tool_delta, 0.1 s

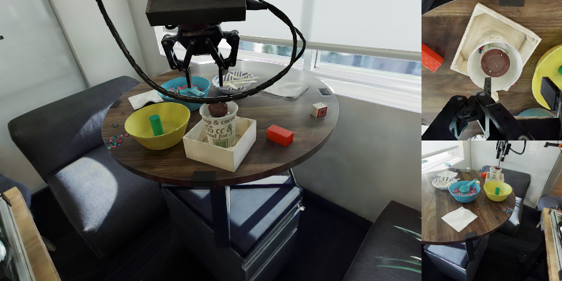R -33 197 471, -2 99 12, -100 -3 6, 62. Camera 383, -7 59 80, 99 11 0

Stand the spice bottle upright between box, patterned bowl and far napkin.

R499481507503498497499
